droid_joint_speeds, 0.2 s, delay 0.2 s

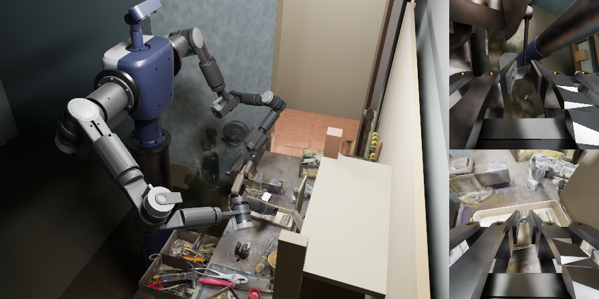R joints -31 66 5 -68 104 34 -53, 549 -45 50, 19 72 -67, 97 -26 0, 14. L joints -109 -78 123 -101 -63 110 39, 320 203 36, -45 -44 -78, -89 12 44, 25. Camera 782 -1242 1161, -28 78 -56, 94 34 0

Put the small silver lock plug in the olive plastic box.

[-0.09, 0.04, 0.03, 0.10, 0.03, -0.02, -0.13, 0.88, 0.00, 0.00, 0.00, 0.00, 0.00, 0.00, 0.00, 0.65]
